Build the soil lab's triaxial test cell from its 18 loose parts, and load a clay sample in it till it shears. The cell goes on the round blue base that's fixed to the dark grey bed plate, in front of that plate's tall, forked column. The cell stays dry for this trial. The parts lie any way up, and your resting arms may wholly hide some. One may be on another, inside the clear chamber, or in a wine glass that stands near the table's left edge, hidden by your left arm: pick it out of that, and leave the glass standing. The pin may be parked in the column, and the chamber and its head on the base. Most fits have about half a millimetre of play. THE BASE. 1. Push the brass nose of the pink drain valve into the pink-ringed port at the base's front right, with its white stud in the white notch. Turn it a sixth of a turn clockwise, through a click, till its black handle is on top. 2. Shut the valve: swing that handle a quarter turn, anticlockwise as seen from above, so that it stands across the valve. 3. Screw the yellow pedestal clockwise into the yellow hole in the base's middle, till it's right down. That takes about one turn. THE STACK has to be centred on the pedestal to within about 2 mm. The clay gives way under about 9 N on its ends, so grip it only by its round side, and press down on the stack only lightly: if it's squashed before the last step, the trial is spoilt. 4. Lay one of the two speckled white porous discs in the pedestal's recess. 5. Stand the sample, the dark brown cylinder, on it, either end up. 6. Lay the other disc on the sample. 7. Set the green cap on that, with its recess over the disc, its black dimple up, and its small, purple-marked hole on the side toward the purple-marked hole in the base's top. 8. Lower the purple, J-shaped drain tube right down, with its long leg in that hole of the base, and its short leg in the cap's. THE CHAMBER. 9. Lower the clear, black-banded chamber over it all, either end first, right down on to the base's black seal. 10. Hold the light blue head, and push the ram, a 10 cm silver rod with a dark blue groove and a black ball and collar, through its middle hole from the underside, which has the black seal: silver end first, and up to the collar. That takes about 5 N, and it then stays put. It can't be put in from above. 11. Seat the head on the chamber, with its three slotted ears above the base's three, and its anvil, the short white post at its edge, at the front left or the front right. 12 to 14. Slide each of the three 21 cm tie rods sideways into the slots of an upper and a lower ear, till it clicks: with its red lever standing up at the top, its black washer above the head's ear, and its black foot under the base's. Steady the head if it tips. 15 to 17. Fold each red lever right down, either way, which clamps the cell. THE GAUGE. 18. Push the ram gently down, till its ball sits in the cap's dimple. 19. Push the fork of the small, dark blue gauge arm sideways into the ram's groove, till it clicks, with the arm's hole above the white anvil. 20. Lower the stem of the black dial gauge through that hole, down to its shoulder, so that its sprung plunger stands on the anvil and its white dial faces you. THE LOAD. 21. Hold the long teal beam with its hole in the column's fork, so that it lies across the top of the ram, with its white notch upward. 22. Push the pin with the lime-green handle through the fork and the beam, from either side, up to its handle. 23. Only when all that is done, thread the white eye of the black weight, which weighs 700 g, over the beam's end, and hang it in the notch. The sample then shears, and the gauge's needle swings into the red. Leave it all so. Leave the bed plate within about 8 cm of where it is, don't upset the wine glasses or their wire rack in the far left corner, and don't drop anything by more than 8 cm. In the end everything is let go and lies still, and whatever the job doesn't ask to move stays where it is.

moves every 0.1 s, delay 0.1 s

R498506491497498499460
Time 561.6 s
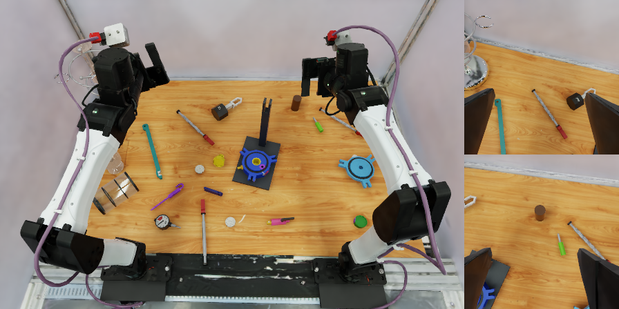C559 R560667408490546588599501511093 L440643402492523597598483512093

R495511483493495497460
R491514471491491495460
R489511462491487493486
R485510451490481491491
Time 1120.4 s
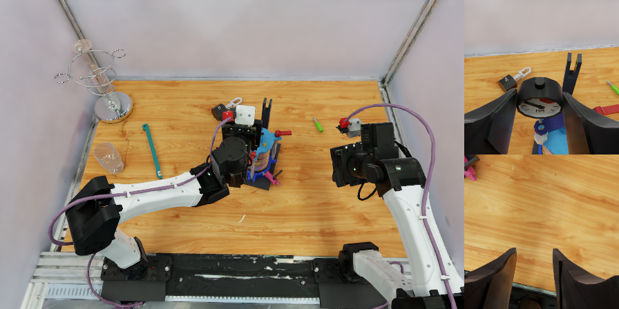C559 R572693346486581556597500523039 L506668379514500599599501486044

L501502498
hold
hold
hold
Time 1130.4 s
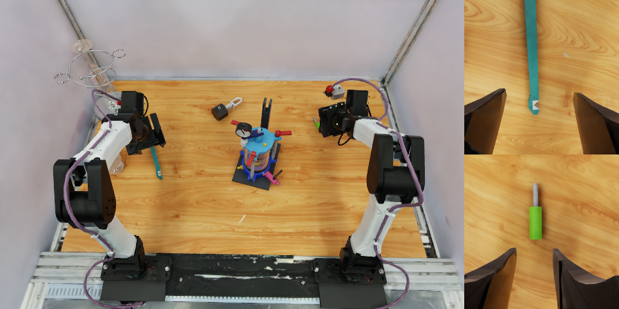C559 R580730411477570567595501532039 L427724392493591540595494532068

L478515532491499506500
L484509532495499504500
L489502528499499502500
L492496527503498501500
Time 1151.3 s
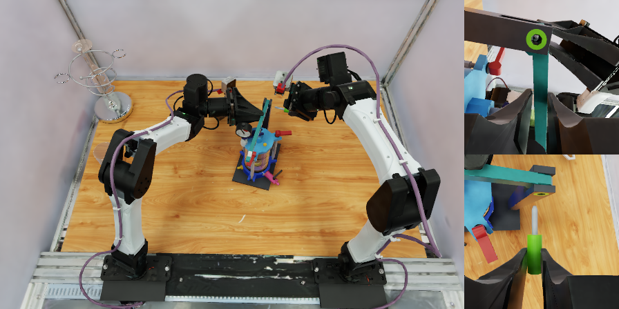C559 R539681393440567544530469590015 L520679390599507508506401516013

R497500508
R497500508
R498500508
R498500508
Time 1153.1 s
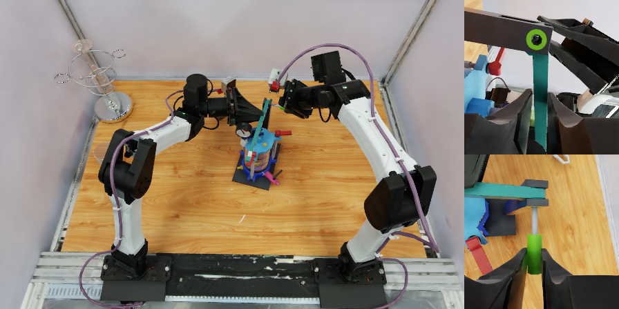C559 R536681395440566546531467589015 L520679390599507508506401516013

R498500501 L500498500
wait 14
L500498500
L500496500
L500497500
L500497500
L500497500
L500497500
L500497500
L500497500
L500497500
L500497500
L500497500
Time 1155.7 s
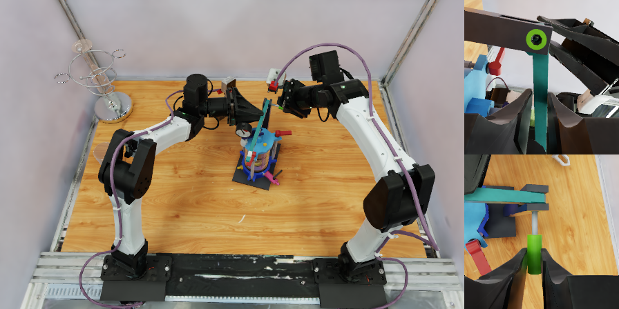C559 R536681396440566546531467589015 L520679390599507508506401516013

L500497500
L500497500
L500498500
hold
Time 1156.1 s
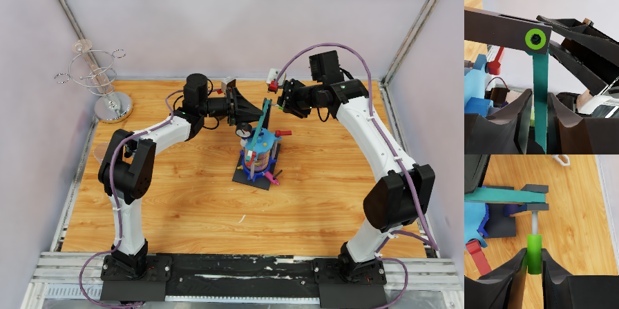C559 R536681396440566546531467589015 L520678390599507508506402517013

hold
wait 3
L500501500498500499490
L500501500495500499490
L500501500495500499490
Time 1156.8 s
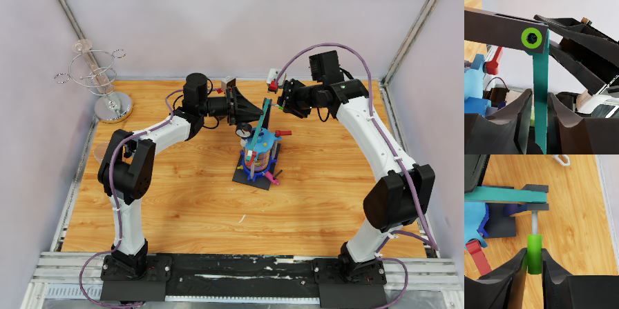C559 R536681396440566546531467589015 L520678390599507508505401516013

L500502500495500500490
R498500500 L500503500497500500490
R496500501 L500504500
R494500502500499500490 L500504500
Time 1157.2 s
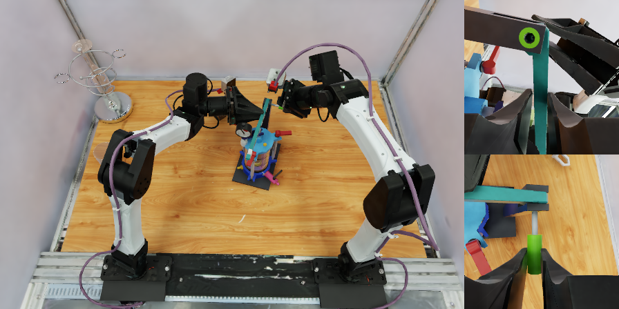C559 R536681396440566546531466589015 L520677390599506508505402518013

R493500502 L500504500
R492500503500498500490 L500504500
R490500503 L500504500
R500500500500500500490 L500500500500500500490
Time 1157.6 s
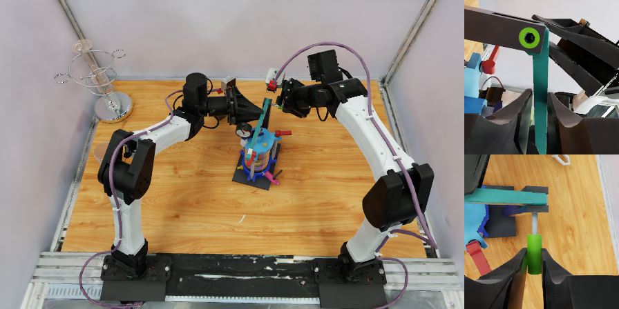C559 R536681396441567545531467589015 L520677390599506508505402519013

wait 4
L500501500
L500502500
L500503500499500500490
L500504500
L500504500
L500504500
L500504500
L500504500
L500504500
L500504500
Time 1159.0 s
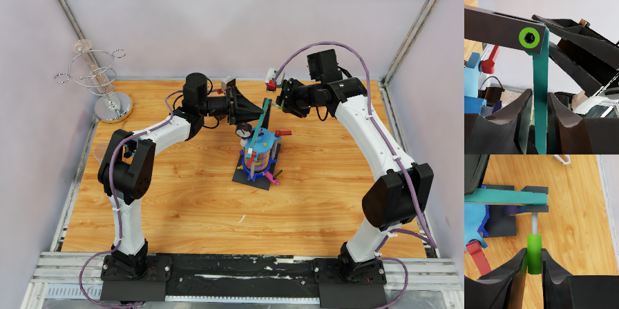C559 R536681396442567545531467589015 L520677390599506508504402520013

L500504500
L500504500
L500504500
L500504500
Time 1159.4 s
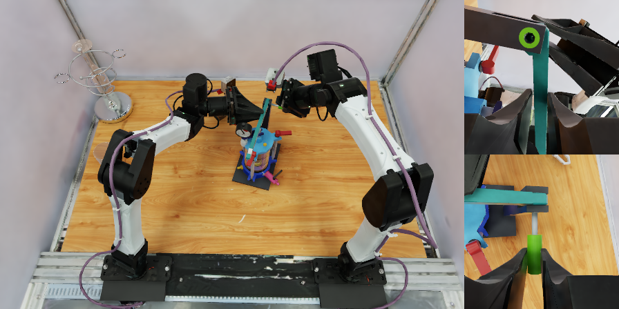C559 R536681396442567545531467589015 L520677390599506508504402519013

L500504500
L500504500
L500503500
L500503500
L500503500
L500503500
L500503500
L500503500
L500503500
L500503500
L500503500
L500503500
L500503500
L500503500
L500503500
L500503500
R502500500 L500502500
R505500500500501500490 L500502500
R505500500 L500502500
R503500499 L500502500
R502500499 L500502500
R502500499
R502500499
R502500499
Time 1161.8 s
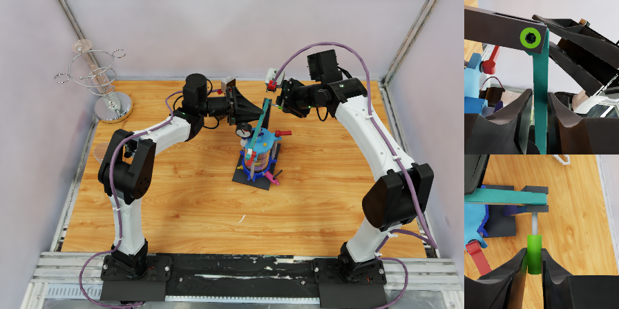C559 R535681396441567546531467589015 L520678390600506508504402519013

R502500498
R502500498 L500497500
R502500498 L500497500
R502500498 L500497500
R502500498 L500497500
R502500498 L500497500
R502500498 L500497500
R502500498 L500497500
R502500498 L500497500
R502500499 L500497500
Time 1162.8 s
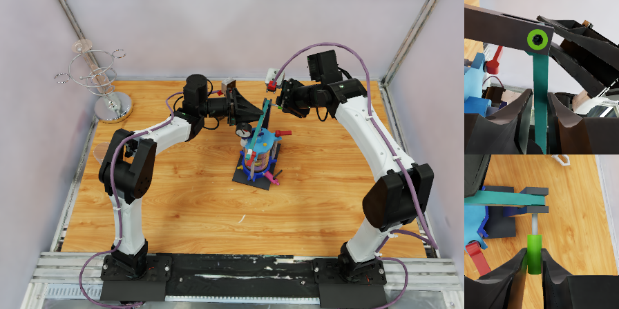C559 R535681396441567546531467589015 L520679390599507508505402521013

R502500499 L500498500
R502500499 L500498500
R502500499 L500498500
R502500499 L500498500
L500497500
L500497500
L500497500
L500497500
L500497500
L500497500
L500498501
L500496500
L500495500
L500495500
L500495500
L500495500
L500495500
L500495500
L500495500
L500496500
L500496500
L500496500
L500496500
L500496500
L500496500
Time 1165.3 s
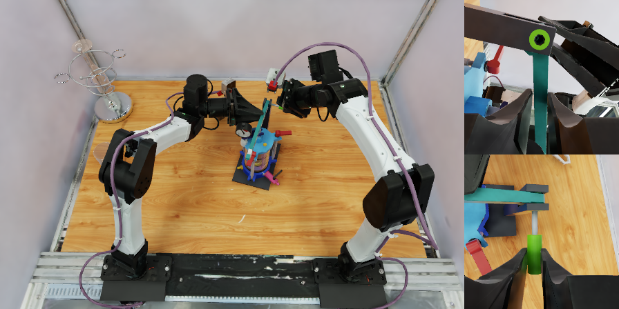C559 R536681395441567546532467589015 L520679390599507508505402521013

L500496500
L500496500
L500497500
L500498501
hold
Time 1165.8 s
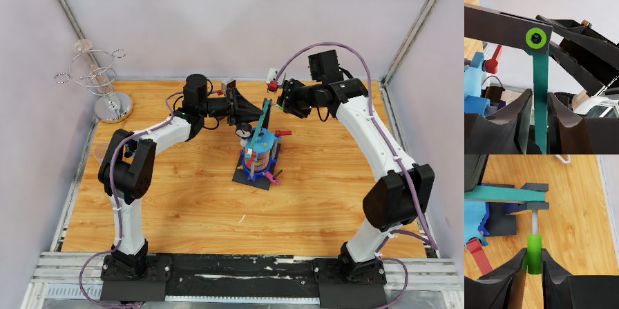C559 R536681395442567546532467589015 L520678390599506508505402520013

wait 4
L500503500
L500504500
L500504500
L500504500
L500503500
L500503500
L500504500
L500503500
L500503500
L500503500
L500503500
L500504500
L500504500
L500504500
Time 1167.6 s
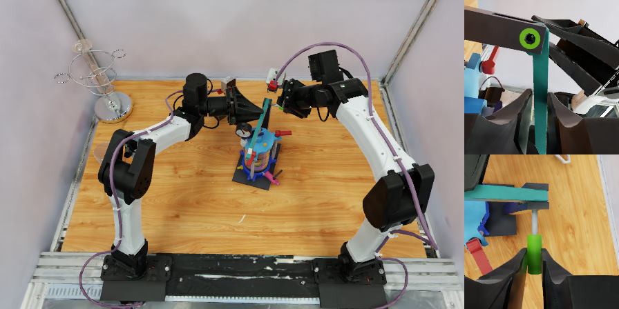C559 R536681395442567546532467589015 L520677390600506508504402519013

L500504500
L500504500
L500504500
L500504500
L500503500
L500503500
L500503500
L500502500
L500502500
L500502500
L500502500
L500502500
hold
L501502499
L502503498
L502503498
L502501499
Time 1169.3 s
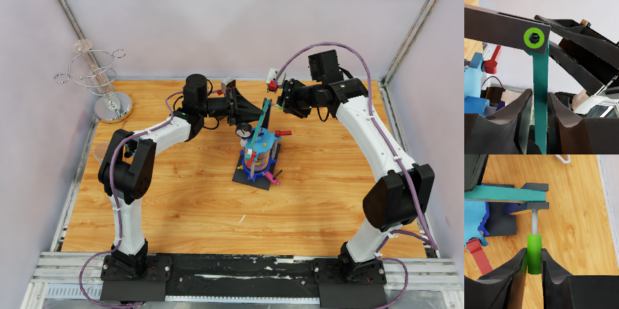C559 R536681395442567546532467589015 L520678390599506508505402520013

L502499499
L502498499
L502498499
L502498500
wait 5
L500499500502501500490
L500498500503501500490
L500498500504501500490
L500499501506500500490
L500499501505500500490
L501499501505500500490
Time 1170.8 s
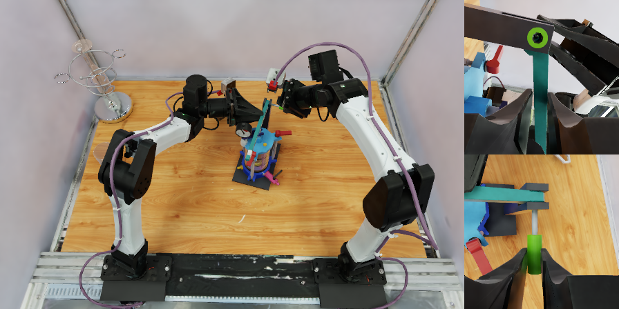C559 R536681395442567546532467589015 L520679389599506508505402519013

L500499501504500500490
L500498501504500500490
L500498501503500500490
L500498501
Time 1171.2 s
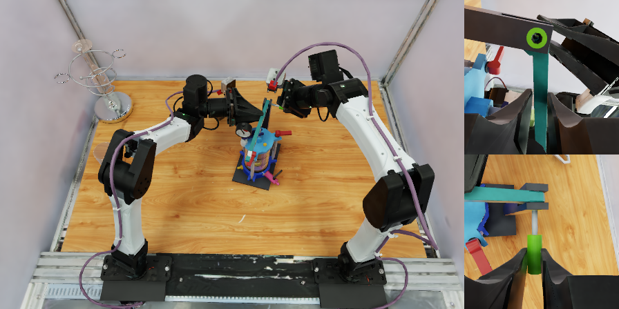C559 R536681395442567546532467589015 L520679390599506508505401516013

hold
hold
hold
hold
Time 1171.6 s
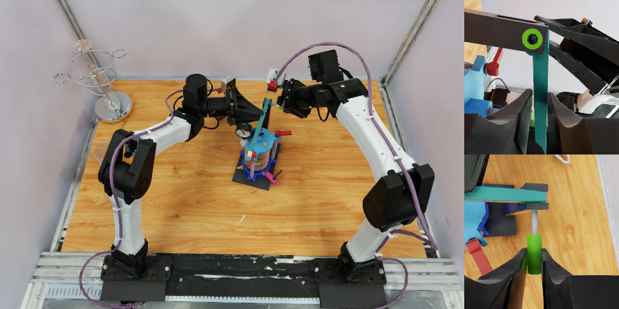C559 R536681395442567546531467589015 L520678390599506508505401515013

R497500500
R494500500500498500490
R493501500
R493500502
R491500503
R490500504500498500490
R489501504
R490500503500497501490
R489500503
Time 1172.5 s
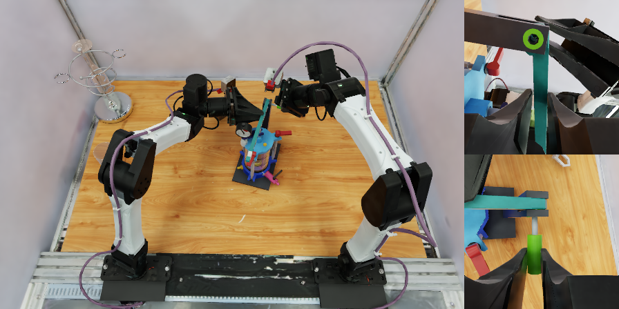C559 R534681396441567545530467589015 L520678390599506508505401515013

R488500504
R488500504
R488500504500497501490
R489500504
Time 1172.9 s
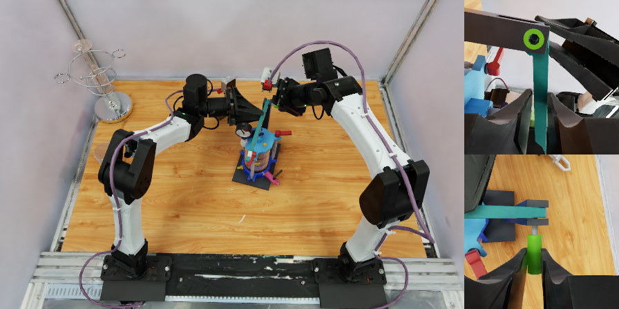C559 R532681397440567545529466590015 L520678390599506508505401516013

R491500503
R493500502
R494500501
R495500501
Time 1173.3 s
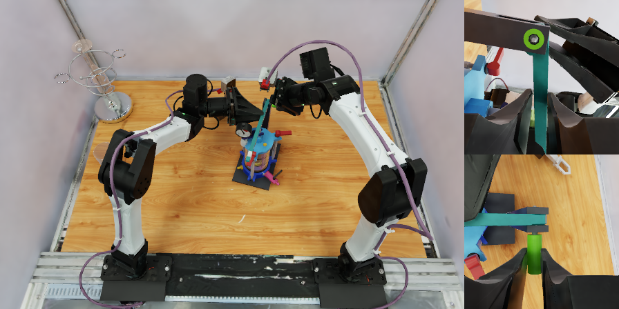C559 R531681397440567544528466590015 L520678390599506508505401516013

R495500501
R496500501
R497500501
R498500500
R498500500
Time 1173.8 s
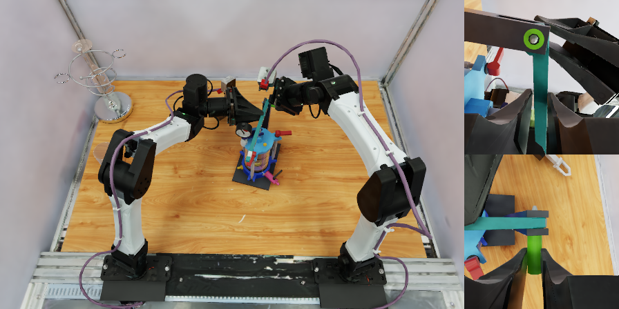C559 R530681398440567544528466590015 L520678390599506508505401516013

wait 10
L500499500503500499490
L500499499506500498490
L500500499508500498490
L500501499509500497490
L499501499510500497490
L499502499511500497490
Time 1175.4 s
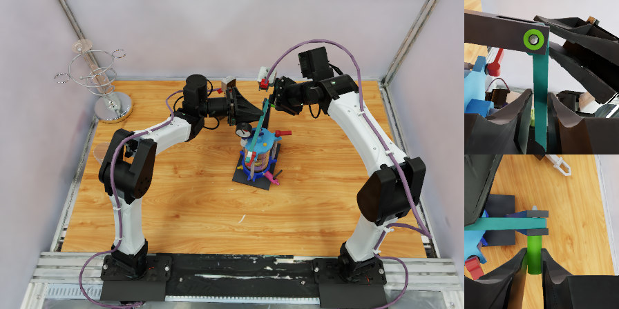C559 R530681398440567544528467590015 L520679390600505508504401513013

L499502499511500497490
L499503499511500498490
L499504498510500498490
L499505498508499499490
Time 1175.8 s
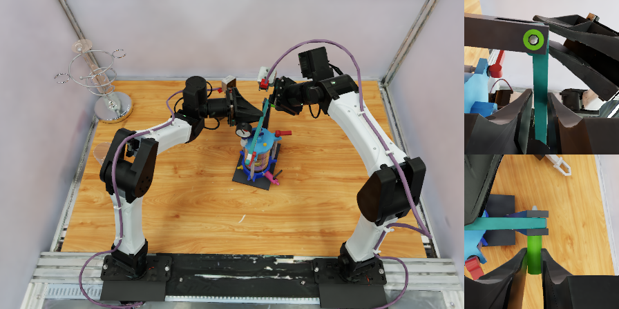C559 R530681398440567544528467590015 L520679390600503507502400509013

L499504498507499499490
L499504499506499499490
L499503498505500500490
L499503498504500500490
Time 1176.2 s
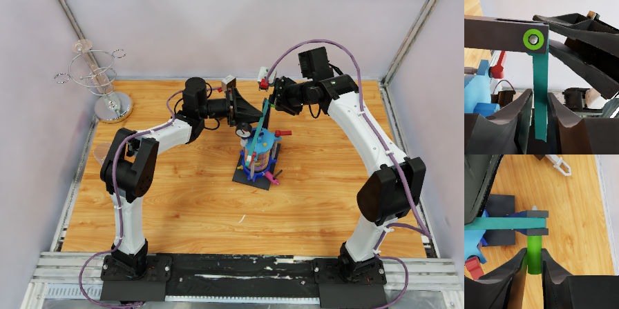C559 R530681398440567544528467590015 L520679389600502508502400507013

L500503498504500500490
L499503499504499500490
L499503499504499500490
L500502499
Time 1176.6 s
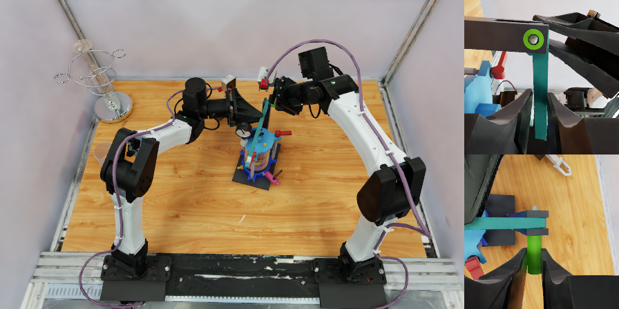C559 R530681398440567544528467590015 L520680389600502508502400504013

hold
hold
hold
hold
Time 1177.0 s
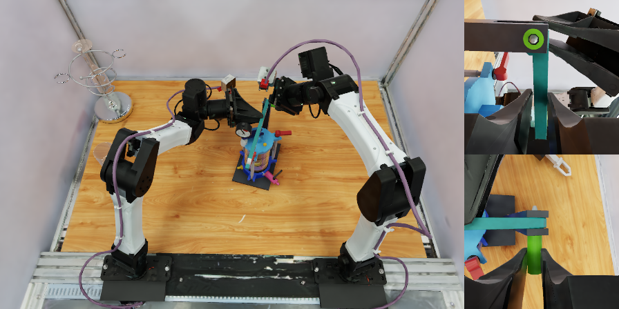C559 R530681398440567544528467590015 L520680389600502508501400501013

hold
L500501499499500500517
L501501499500500500517
L501501500500500500516
hold
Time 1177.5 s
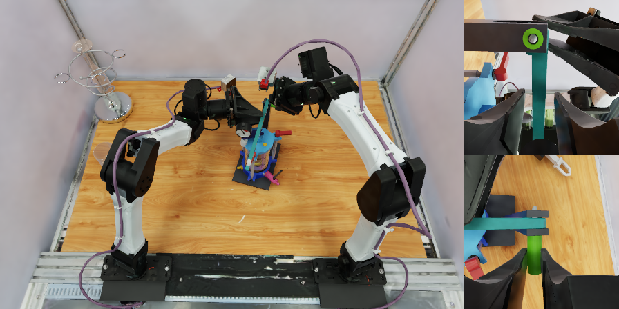C559 R530681398440567544528467590015 L519680389600501508501400500029

L501502500
hold
hold
L501502500
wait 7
R499500500500500500522
R500501500500500500522
R500500500500500500520
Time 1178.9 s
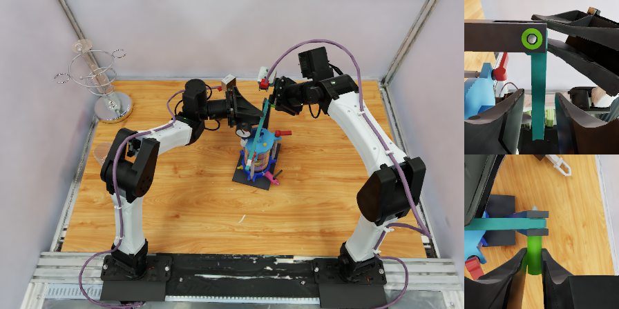C559 R529681398438565543527467590034 L520680389600501508501400500029

R506501498499502498500
R509500497499503497500
R510500497499503497500
R509501497499503497500
R509501497499503497500
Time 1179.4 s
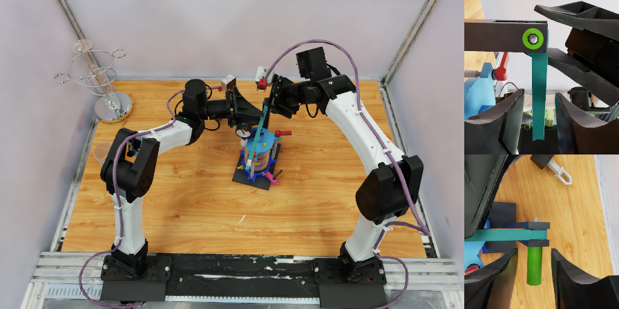C559 R528681398437565542527467591035 L520680389600501508501400501029

R507500497499502497500
R505499497
R503498498
R501496499
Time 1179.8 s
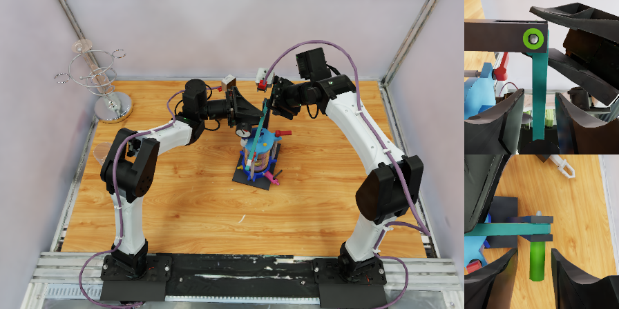C559 R529682397439568542527468591035 L520680389600501508501400501029

R501495500
R500494501
R499494501
R499495500
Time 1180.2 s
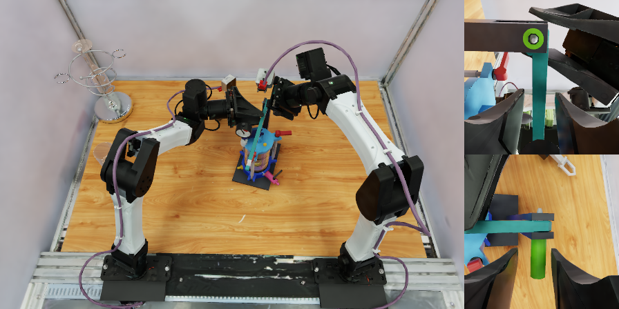C559 R530682397440568542527468591035 L520680389600501508501400501029

R499497500
hold
hold
hold
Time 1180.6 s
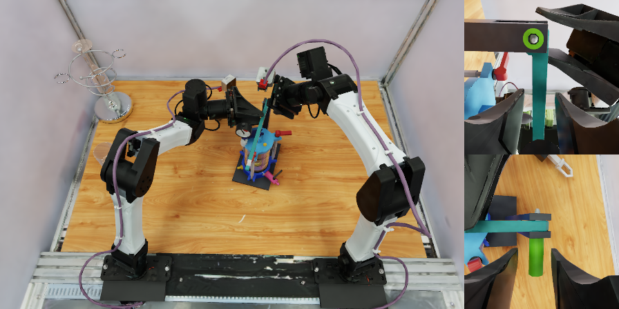C559 R530681397439567543528467590035 L520680389600501508501400501029

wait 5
R503502493498499500500 L495503499498502501500
R506502486495497500500 L491504499496504502500
R512496480494497500500 L482505505497504502500
R518490476494497500500 L476504511498504502500
R530480475495503500500 L464502524503502501500
R538474474495508499500 L456498533508500501500
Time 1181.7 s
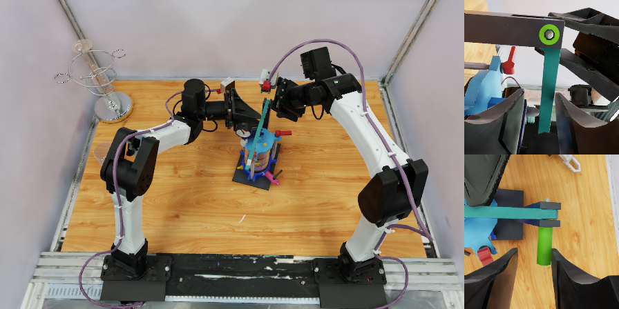C559 R534679393440569540527471592035 L516683391600504506504400505029

R542476470493515499500 L453499540517494503500
R544481467491520499500 L454499543525489505500
R541493469490527501500 L460500537534487508500
R539502472490532503500 L464501533540486511500
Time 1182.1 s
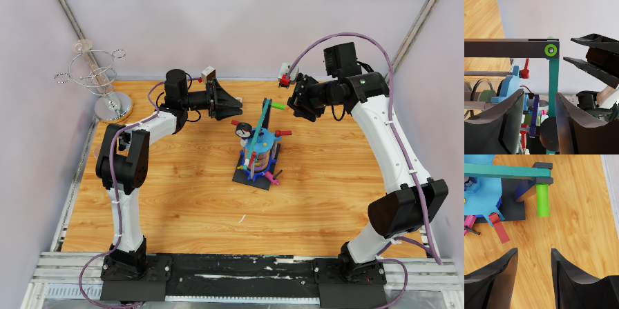C559 R545669385445569547540472587035 L502684404599506516507401489029

R536516472488535504500 L467502529544486514500
R533523474487537505500 L467499526546486516500
R532527475487538506500 L466495524549486518500
R532528474487539506500 L466490522551486519500
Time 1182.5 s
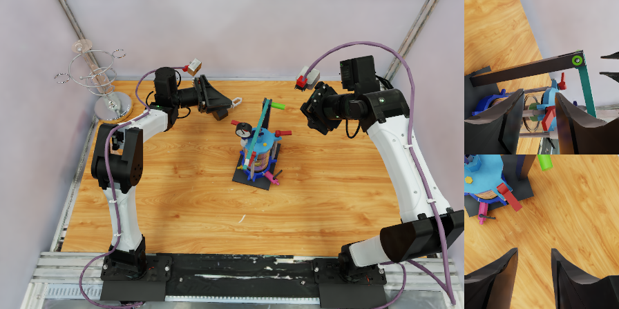C559 R553671374458572555565482574035 L494690412595510531523413457029

R532530472488539506500 L467487522553487520500
R532531470489539506500 L468486523554487521500
R531534469489537505500 L469490524552487523500
R531535467490536505500 L468493524550486524500
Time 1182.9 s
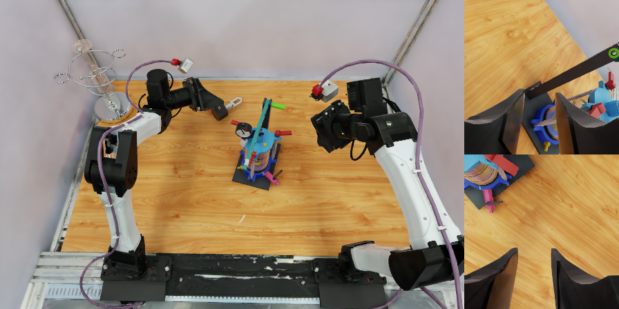C559 R561678363472576559586493550035 L487693417589512545543444430029

R529535469491531504500 L470497525546487524500
R527536469492526503500 L470499525544487524500
R520533472493517503500 L475506525539489522500
R514531475494509503500 L480514525534491519500
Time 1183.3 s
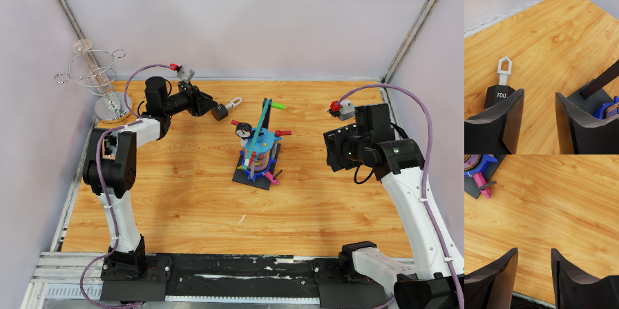C559 R568685352482578559596499529035 L481699422581513557558482421029

R512526482495506501500 L486527525526493514500
R512523486495505499500 L491542524518495510500
R507518493495503499500 L496550519509497505500
R505516496495502499500 L500546515505499501500
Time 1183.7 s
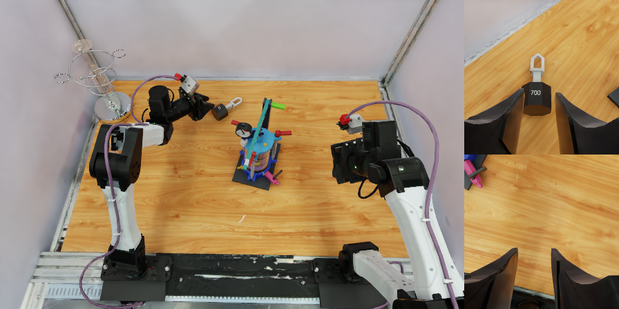C559 R571689347485578560597500525035 L479714428577513562563501422029

R504515498495502499500 L503532512505500499500
R503515498495502499500 L505520512506501499500
R503514498495502499500 L506509510505502499500
R503514498495502499500 L506503509504502499500
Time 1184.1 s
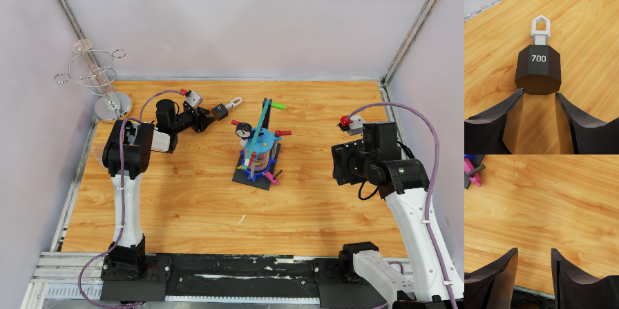C559 R571690346485579559597500525035 L479731429577517562563499422029

R503512499496502499500 L505495506504502499500
R503508500497502500500 L505490505504502499500
R502504501 L504487505505502499500
R501501502 L504486505505502498500
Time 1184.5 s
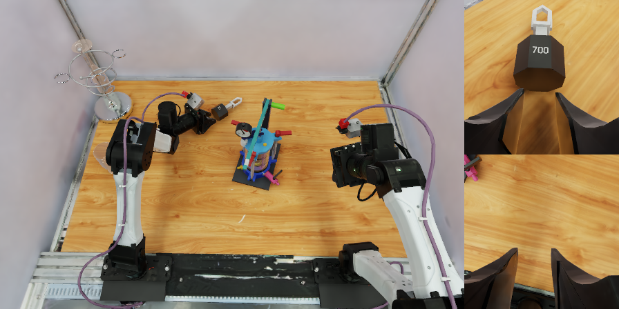C559 R572693346486581557597501523035 L479733429577518562563498422029

L504486505505502498500
L504485505505502499500
L504487504505502499500
L503491502503502499500
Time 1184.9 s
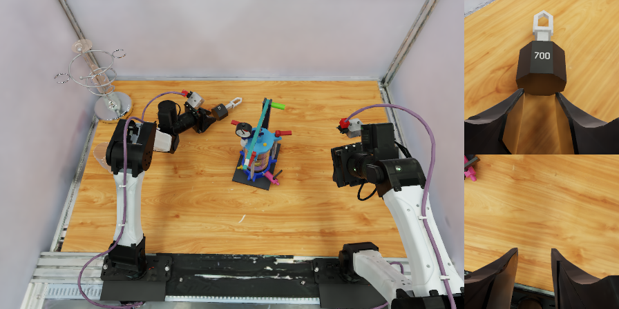C559 R572693346486581556597501523035 L480731431577516562563500422029

L503494500
L501497500
hold
hold
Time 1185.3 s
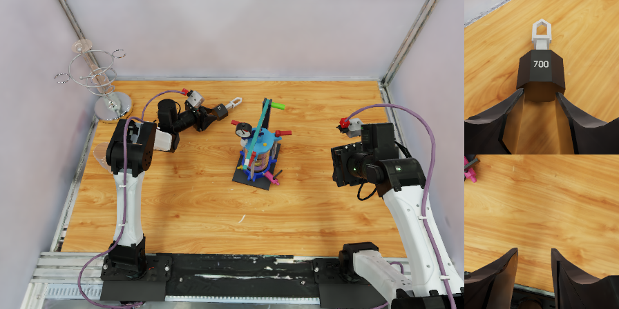C559 R572693346486581557597501523035 L480729431578514561561501421029

hold
L500500500500499500540
L500500500500499500540
L499500500500499500534
